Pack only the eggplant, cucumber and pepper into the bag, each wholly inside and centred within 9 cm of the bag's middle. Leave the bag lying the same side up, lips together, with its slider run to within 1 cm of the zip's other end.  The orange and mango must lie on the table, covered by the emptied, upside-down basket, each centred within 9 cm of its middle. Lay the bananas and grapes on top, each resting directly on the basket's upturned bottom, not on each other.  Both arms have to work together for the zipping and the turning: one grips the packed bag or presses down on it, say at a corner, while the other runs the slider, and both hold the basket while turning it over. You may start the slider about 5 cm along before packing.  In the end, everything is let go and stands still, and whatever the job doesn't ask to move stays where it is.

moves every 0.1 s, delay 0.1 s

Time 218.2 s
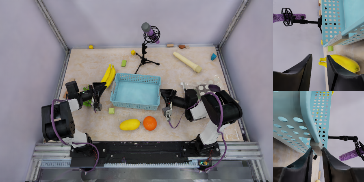C561 R528720367410518540489403520017 L449709372592514538495597477027

R501501500499500500494
R501501500499500500504
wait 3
R502501502499498500500
R504502504499496500500
R506502507499494500500 L504506500
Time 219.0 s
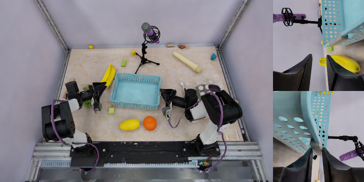C561 R527720368410518539489403521017 L449709372592514538495597477027

R507503507500492500500 L507513500
R507504505500491499500 L510518500
R505505502500490499500 L511524499
R503505499500491499500 L509523499497500499500
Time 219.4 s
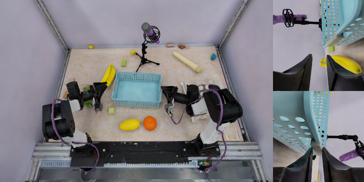C561 R530719372408518535489403521017 L451711372592513537494598479027

R501505496500492499500 L505516500
R500506494500493499500 L504513500
R500506493499494500500 L505514499
R500506493499494500500 L506517498
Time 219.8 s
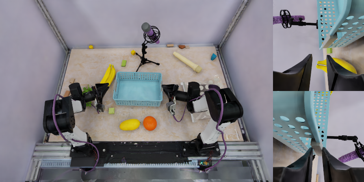C561 R531719374407518533488403519017 L452713373592513538494598481027

R500506493499494500500 L507519497496499500500
R500506493499494500500 L507518497497499500500
R499506493499494500500 L505515498497499500500
R499506492499494500500 L503513498497499500500
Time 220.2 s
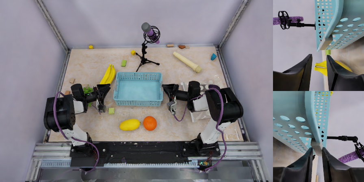C561 R531719374407519532487403519017 L454716373592513538494598480027

R498506492498495501500 L501511498497499500500
R498506491498495501500 L501510497497499500500
R498505492498496501500 L501511497496500499500
R498504493498497501500 L501511496496500499500
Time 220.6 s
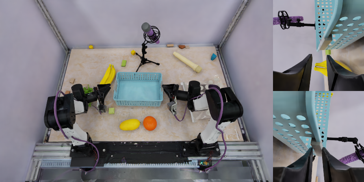C561 R531719373406518529487403518016 L454716373591513538494598481027

R499503495 L502510497496500499500
R499503496 L501506497
R500503497 L501502499
R501503498
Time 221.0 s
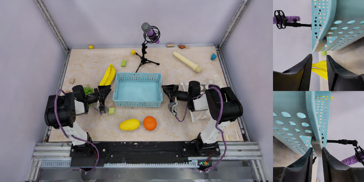C561 R531720372405518527487403518016 L454718373592514538495597477027

R501503499
R501503499
R501503499
R501503499
R501503499
R501503499
R501503499
R501503499
R501503499
R501503499
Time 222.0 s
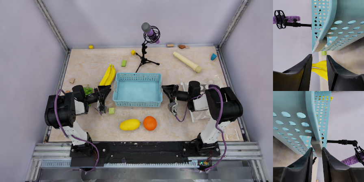C561 R531720372405517527487403518016 L454718373592513538495597477027

R501503499
R501502500
R501502500
R501502500
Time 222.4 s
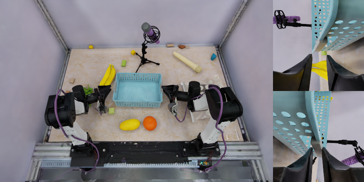C561 R531720372405517527487402518016 L454718373592514538495597477027

R501502500
hold
L502500506500501500500
L505500511500503500500
L506499517501504500500
L506495522502504500500
L504495517502503501500
L503496509
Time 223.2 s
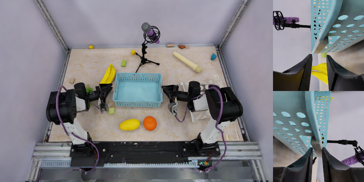C561 R531720372405517527487402518016 L456719377593514535494597477027

L506498506
L510498506
L512497508
L508495509
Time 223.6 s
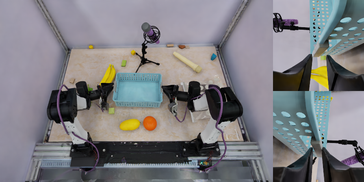C561 R531720372405517527487403518016 L459720377593515532493597475027

L505493510503499500500
L504493511503499500500
L506493511503499500500
L507493511503499500500
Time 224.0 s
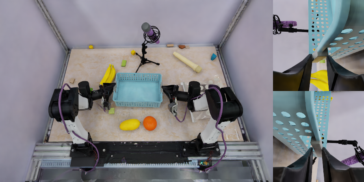C561 R531720372405517527487403518016 L461721378593515532493596474027

L507492512504499500500
L505491511504499500500
L502491511504499500500
L499491509504499500494
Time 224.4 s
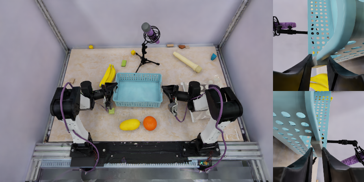C561 R531720372405517527487403518016 L464721379593515532493596475027

L499491509504499500494
L499492508504499500494
L499493508
L498493507
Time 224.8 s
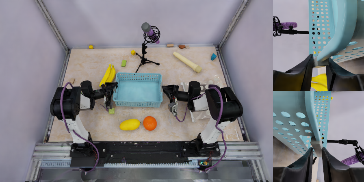C561 R531720372405517527488403519016 L464720379593514533493597477023

L498495506
L498497504500499500494
L498498503500499500494
L499499502500499500494
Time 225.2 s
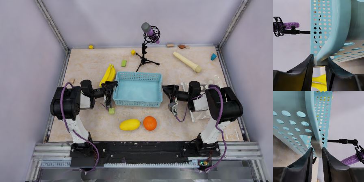C561 R531720372405517527488403519016 L464719381594513532493598479021

L499501500499499500504
R499501499 L499502499
R498501499 L499503499
R498501499 L499503499
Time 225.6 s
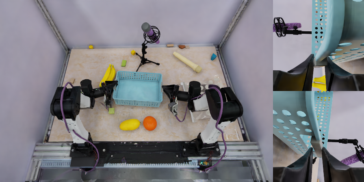C561 R531720372405517527488403520016 L464718381594513533493598480020

R498501499 L500503499
R498501499 L499503499
R498502499 L499503499
R498501499 L499503499
R498501499 L500503499
R498501499 L500503499
R498501499 L500503499
R498502499 L499503499
R498501499 L499503499
R498501499 L499503499
R498501499 L500503499
R498501499 L500503499
R498501499 L500503499
R498502499 L499503499
R498502499 L499503499
R498501499 L499502499
R498502499
R498502499
R498502499
R498501499
R498500499
R498500499501499499514
R498499499501499499507
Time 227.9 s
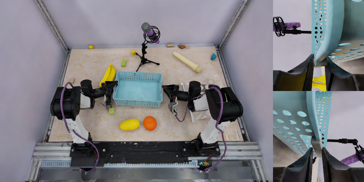C561 R531719372405517527488403520018 L464719381593513533493598479020

R496498501501500498505
R493495503503500499495 L501498500
R492496503 L501498500
R490495505503501499500 L501497500
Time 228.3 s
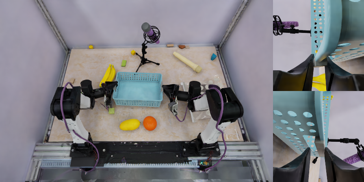C561 R531720372405517528489403522025 L464720380593514533494597476020

R488495507503502498500 L501497500
R488495507504502498500 L501497500
R488495506504501498500 L501497500
R489495504504499498500 L502498499
